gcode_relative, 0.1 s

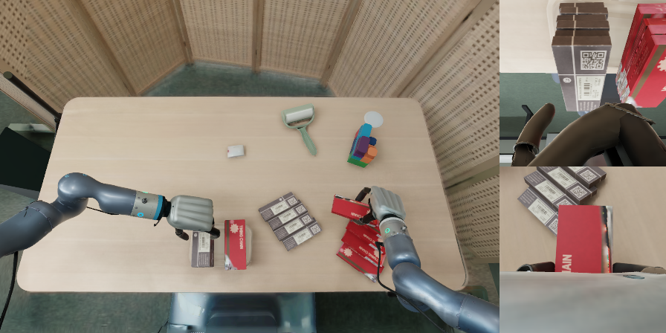R 391 -335 111, 1 55 -84, 95 -27 -16, 57, tips -20 90 123, -37 136 138, -41 83 88, -49 72 69, -62 80 53. L 304 110 163, -57 -3 -82, 4 -100 0, 55, tips 16 84 125, 32 130 140, 31 77 82, 45 70 68, 61 81 61. Camera 223 -27 897, 36 1 -93, 2 -100 0

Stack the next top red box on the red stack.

T1 G91 G1 X0.3 Y24.7 Z7.2 A-0.9 B-2.0 C4.3 S27.6
T2 G91 G1 X0.0 Y0.0 Z0.0 A0.0 B0.0 C0.0 S62.3
